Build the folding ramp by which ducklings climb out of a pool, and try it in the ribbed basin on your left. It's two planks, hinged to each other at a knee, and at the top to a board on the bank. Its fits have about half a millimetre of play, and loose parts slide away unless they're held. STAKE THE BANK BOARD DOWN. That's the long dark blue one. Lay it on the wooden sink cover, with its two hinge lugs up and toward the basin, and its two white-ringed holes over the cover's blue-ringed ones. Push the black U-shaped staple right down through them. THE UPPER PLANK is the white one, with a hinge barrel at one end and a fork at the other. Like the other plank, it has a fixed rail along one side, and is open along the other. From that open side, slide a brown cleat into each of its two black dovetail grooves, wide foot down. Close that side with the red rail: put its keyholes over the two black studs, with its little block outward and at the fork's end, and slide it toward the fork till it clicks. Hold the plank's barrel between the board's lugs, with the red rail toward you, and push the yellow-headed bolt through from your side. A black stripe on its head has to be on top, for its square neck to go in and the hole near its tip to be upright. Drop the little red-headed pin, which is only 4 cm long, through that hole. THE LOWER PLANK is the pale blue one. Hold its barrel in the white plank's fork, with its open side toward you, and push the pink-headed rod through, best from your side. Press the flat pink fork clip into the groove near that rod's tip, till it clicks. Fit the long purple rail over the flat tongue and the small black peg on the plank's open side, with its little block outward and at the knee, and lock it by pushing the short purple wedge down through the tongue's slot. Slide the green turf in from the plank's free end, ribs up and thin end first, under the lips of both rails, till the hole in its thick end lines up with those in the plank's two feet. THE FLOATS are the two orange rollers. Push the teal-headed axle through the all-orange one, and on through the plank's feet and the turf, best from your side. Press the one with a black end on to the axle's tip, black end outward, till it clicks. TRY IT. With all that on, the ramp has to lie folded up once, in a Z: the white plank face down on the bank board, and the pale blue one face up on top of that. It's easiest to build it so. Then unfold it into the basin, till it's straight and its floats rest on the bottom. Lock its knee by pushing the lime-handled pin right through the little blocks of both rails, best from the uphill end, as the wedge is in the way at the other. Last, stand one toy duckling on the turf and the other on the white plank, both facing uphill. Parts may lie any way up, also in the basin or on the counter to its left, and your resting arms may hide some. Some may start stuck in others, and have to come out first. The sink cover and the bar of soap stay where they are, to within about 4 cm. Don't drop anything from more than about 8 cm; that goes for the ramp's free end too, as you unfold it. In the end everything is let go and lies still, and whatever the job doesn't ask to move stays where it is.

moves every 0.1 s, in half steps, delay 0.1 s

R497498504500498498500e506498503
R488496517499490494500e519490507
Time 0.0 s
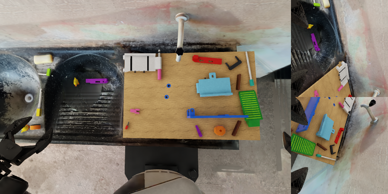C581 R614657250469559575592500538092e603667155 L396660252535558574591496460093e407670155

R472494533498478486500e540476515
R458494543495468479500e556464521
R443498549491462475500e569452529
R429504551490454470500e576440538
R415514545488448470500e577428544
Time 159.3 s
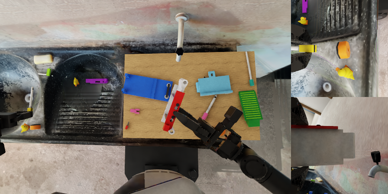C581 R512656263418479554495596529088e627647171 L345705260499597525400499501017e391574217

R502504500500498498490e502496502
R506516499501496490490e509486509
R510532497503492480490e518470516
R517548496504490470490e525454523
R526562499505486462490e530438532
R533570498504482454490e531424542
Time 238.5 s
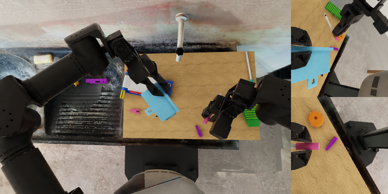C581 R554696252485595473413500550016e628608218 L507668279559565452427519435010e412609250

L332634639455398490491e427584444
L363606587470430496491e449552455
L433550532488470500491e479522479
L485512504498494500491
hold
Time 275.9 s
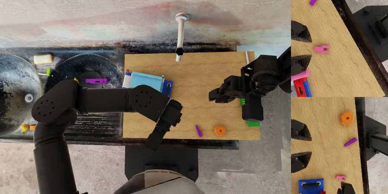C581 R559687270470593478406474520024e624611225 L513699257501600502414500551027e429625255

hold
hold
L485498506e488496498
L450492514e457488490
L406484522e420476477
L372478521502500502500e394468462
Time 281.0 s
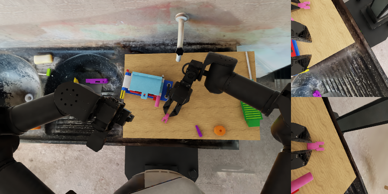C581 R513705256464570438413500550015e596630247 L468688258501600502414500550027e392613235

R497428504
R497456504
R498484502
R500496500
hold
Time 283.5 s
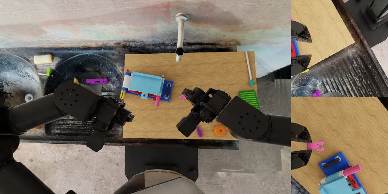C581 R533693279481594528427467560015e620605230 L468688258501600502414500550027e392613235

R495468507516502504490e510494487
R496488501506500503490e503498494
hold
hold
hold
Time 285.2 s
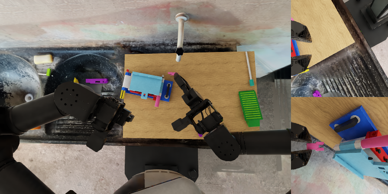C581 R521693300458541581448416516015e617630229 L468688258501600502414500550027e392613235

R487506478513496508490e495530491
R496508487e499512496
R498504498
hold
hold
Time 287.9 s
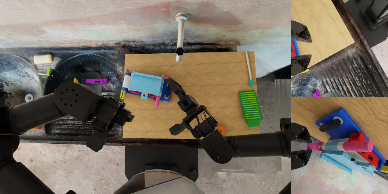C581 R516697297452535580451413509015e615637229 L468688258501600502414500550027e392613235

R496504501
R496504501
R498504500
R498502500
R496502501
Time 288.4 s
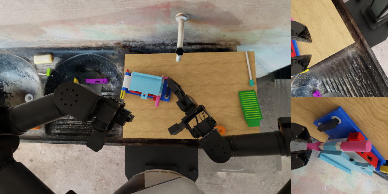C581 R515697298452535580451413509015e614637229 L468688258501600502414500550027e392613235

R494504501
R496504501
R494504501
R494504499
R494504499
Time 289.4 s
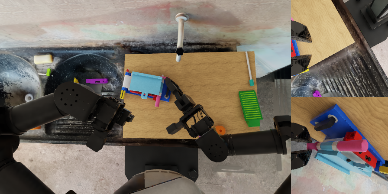C581 R513698298452535581451413509015e612639231 L468688258501600502414500550027e392613235

R496504499
R496502499
R500500500
hold
hold
hold
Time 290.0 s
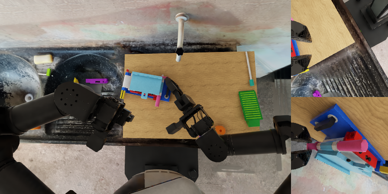C581 R513698298453535581451413509015e612639231 L468688258501600502414500550027e392613235

hold
R500500500500500500514
R500500500500500500509
R500500500500500500507
hold
hold
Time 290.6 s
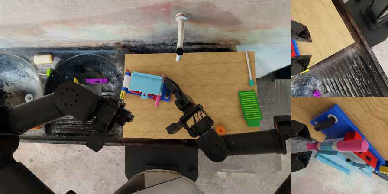C581 R513698298453535581451413510023e613638230 L468688258501600502414500550027e392613235

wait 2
R511484481
R521468464
R520444468
R513426479
R505446495
R502482500
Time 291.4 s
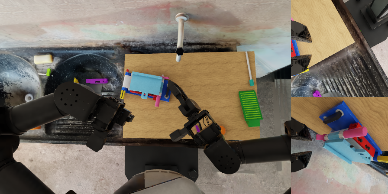C581 R516687292452536580451413509023e618633227 L468688258501600502414500550027e392613235

R504500501
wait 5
L490504513496484497500e491496491
L465512550485440490500e474486470
L425518607480392481500e455476446
L379520655487366476500e449476431
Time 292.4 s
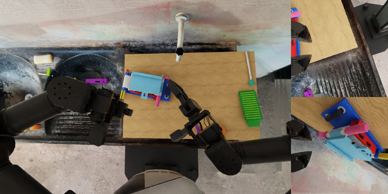C581 R516686292452535581451413509023e618632227 L465689264508600496403509523027e389612232

L350516660495372477500e453484431
L373512610500414486500e470492452
L435506546501464496500e488498480
L485502508500492500500
hold
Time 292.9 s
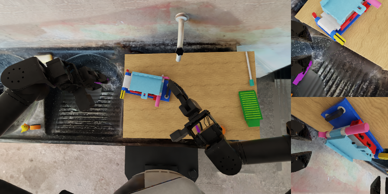C581 R516686292452535581451413509023e618632227 L441692291523597504415522452027e381609221

hold
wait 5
L499512504497494496500e502504502
L502540516490474485500e503514506
L494580533483448474500e506528513
L468620546480428471500e510540515
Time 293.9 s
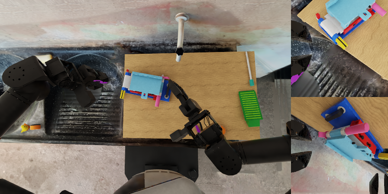C581 R516686292453535581451413509023e618632227 L442696294531595504425527439027e382611221

L426650553481416477500e510548515
L387664546485412490500e513552512
L363660528488420500500e511550508
L370630509491438507500e509542505
L407584498495462507500e506526503
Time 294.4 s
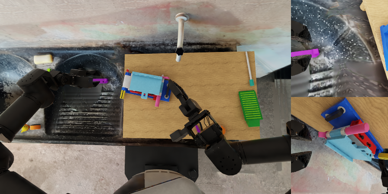C581 R516686292453535581451413509023e618632227 L419732306536591520489526404027e384621224

L464534495497486504500e502510500
L496508499
L504500503
hold
hold
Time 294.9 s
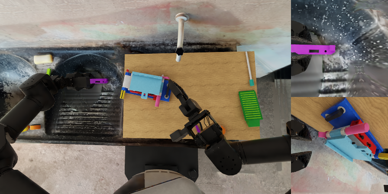C581 R516686292453535581451413509023e618632227 L410739306531592522500524403027e385625225

hold
L508510503500500502516
L514522504498500502516
L516526502498500502512
L512526502498500502505
L512526504
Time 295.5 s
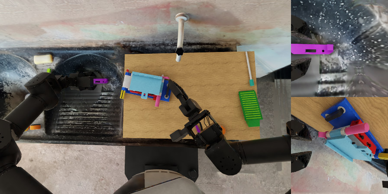C581 R516686292453535581451413509023e618632227 L413743306530593521499522402043e387627227

L511528506
L510518503
L508516503
L507518505
L506512503
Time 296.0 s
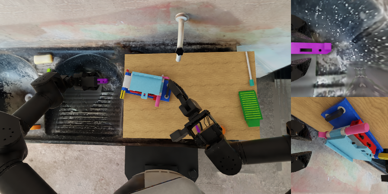C581 R516686292453535581451413509023e618632227 L415748307529593521499522402043e390629230

L504504503
L502500502500500502460
L502500500500500502460
L502498500500500500466
L500500500500500500473
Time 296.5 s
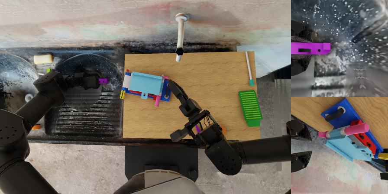C581 R516686292453535581451413509023e618632227 L415749307529594520499522402028e391630230

L500500500500500500473
L500500500500500500473
L500488500
L500478500
L498456500
L498442500
L499432504
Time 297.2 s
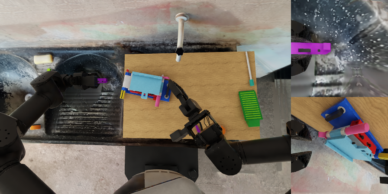C581 R516686292453535581451413509023e618632227 L415742307529594520499521402028e388626228

L500430502
L498458502
L500484502
hold
hold
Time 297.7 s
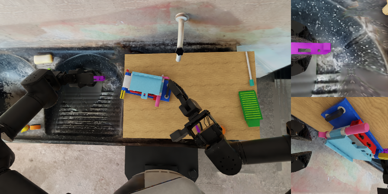C581 R516686292453535581451413509023e618632227 L416733308529593521499522402028e385621225

hold
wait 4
L500502502e500500500
L500502502504500503490e500496500
L502504502509502505490e498490500
L504506501513506508490e496486497
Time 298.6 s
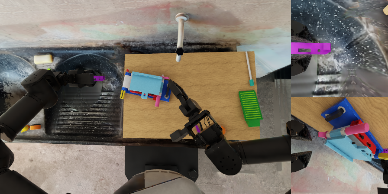C581 R516686292453535581451413509023e618632227 L415733308528593523499524403028e384620225

L500508498517506510490e496484497
L503508496519508511490e495480495
L505506491521510511490e495478493
L508502487525510509490e493474491
L511496479527510508490e492470487
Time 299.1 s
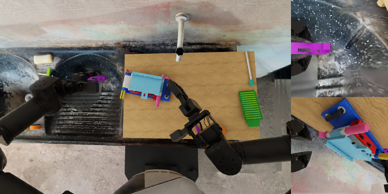C581 R516686292453535581451413509023e618632227 L417734308522589540488543411028e383615223

L514490472529510506490e490470485
L519482464530512504490e488470482
L524476455530512502490e488470480
L529466449531510498490e489470478
L536456444529510494490e489470474
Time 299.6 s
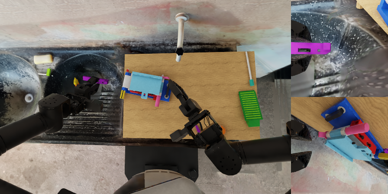C581 R516686292453535581451413509023e618632227 L422728302524576560479565427028e381608220

L538448440530510490490e490472472
L538440438530508488490e490474472
L539434436530504486490e490478472
L540426439528502484490e490480472
L540426441526502483490e491482473
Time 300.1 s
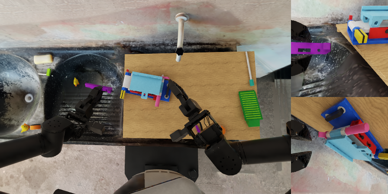C581 R516686292453535581451413509023e618632227 L434710287537550579484587453028e378602213

L535424448524500483490e491484475
L530428454520498485490e493486475
L523432461518498486490e495488479
L518444468516498488490e496492483
L511458477511498491490e496496487
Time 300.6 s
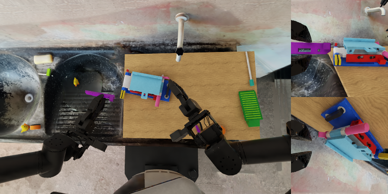C581 R516686292453535581451413509023e618632227 L441692277541528586496595470028e376598207

L508476485507498495490e497498492
L503488494e498500498
L500496498
hold
hold
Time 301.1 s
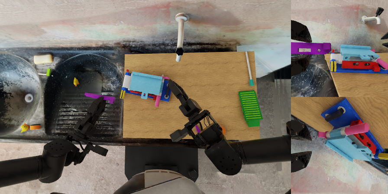C581 R516686292453535581451413509023e618632227 L442689275541525587498596473028e376599205

hold
L500498498e498504498
L508500497503502496490e493514489
L521502495503504492490e489532478
L529508494504504488490e484548466
L539506493506504487490e484564455
L543506492508506487490e485574446
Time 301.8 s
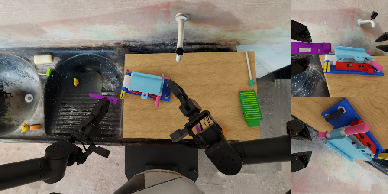C581 R516686292453535581451413509023e618632227 L449689274546519586504597476028e374608199

L548504488508506487490e490584436
L550506488510504487490e497592429
L556504487512504487490e508602424
L558506487511502491490e519604420
L550506490513498496490e531602415
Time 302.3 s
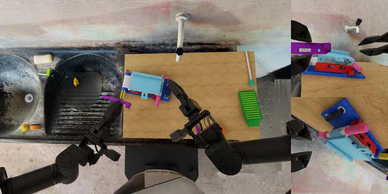C581 R516686292453535581451413509023e618632227 L464690270553506584511598486028e375630182

L554506491513498496490e543602417
L553510493510496499490e555596420
L549512496510494503490e565588424
L549512498510492503490e572582429
L544514502507490505490e577572436
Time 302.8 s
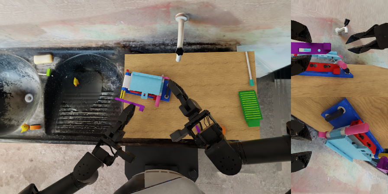C581 R516686292453535581451413509023e618632227 L478692269551497586509600498028e388653163

L542516504503492506490e576560443
L538514505501492506490e573548453
L527512508501490508490e567540462
L524512505501492506490e557530469
L518510504499494504490e543520479
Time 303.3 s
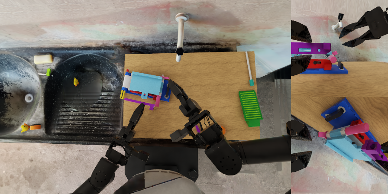C581 R516686292453535581451413509023e618632227 L487695269546498589502600501028e404665151

L510508503e526512489
L504502501e511504495
hold
hold
hold
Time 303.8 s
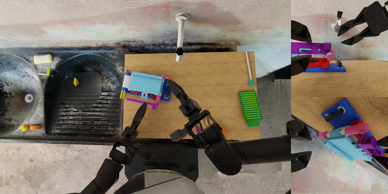C581 R516686292453535581451413509023e618632227 L488696270544499590501600500028e408667149

hold
L500500502
L499502504
L499500506
L501500508
L501500506502500502490
L499500504
L499500504
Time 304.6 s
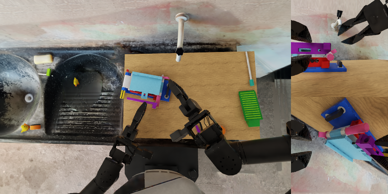C581 R516686292453535581451413509023e618632227 L488696271544499590500600501028e409668150

L501500506
L501500506
L501500506
L501502504
L501502504
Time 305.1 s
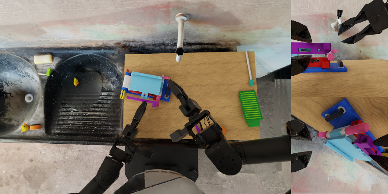C581 R516686292453535581451413509023e618632227 L488696272544499590500600501028e409669151

L501500504
L501498504
L501498504
L501498506
L501498504
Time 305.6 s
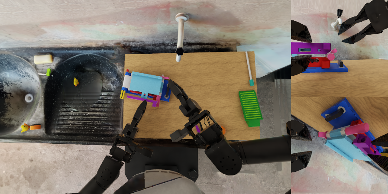C581 R516686292453535581451413509023e618632227 L489696273544499590500600501028e409669151

L501498504
L501500506
L501498506
L501498506
L501498504
